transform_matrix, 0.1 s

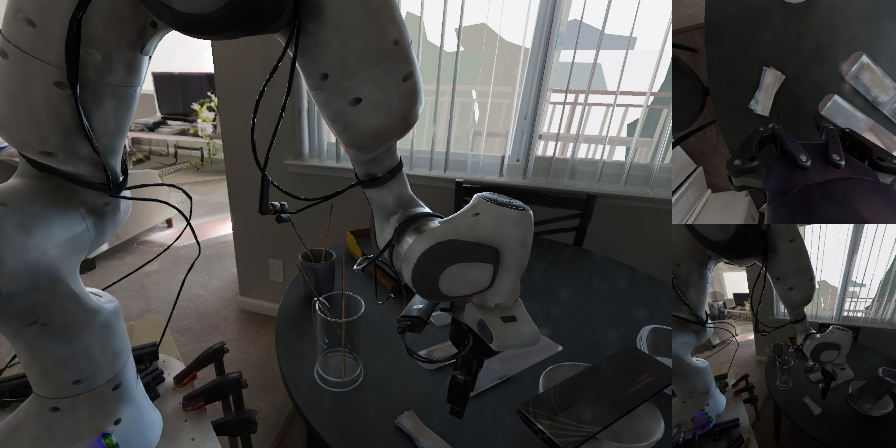R 489 -228 51, -2 1 -100, 91 41 -1, 60. Camera 52 -504 562, 51 76 -39, 83 -56 1
matrix: -0.406 0.914 -0.020 0.489 0.914 0.406 0.012 -0.228 0.019 -0.013 -1.000 0.051; gripper: 0.060

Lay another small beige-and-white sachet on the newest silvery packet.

matrix: -0.158 0.987 0.003 0.470 0.987 0.158 0.001 -0.237 0.001 0.004 -1.000 0.052
